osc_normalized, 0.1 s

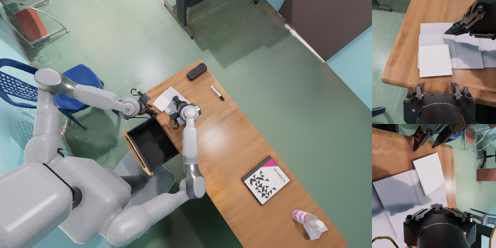R 625 84 33, 29 65 -70, 29 64 71, 0. L 493 128 17, 38 -4 -93, -10 -99 0, 60. Camera 307 -264 1138, 20 15 -97, 61 -80 0

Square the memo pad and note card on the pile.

[0.020, 0.016, -0.028, 0.000, 0.000, 0.000, 1.00, 0.007, -0.002, 0.000, 0.000, 0.000, 0.000, -0.36]
